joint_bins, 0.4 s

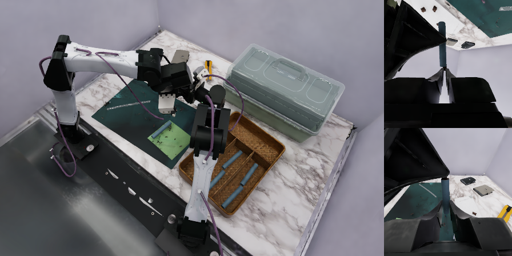R joints 27 136 76 74 -65 12, 400 70 138, -4 99 12, 100 4 1, 17. L joints -47 110 96 -60 -37 100, 384 91 203, 60 26 -76, -57 81 -17, 4. Camera -58 -349 831, 41 32 -85, 62 -79 0

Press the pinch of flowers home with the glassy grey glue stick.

128 128 128 128 128 128 29 128 128 127 129 128 129 1
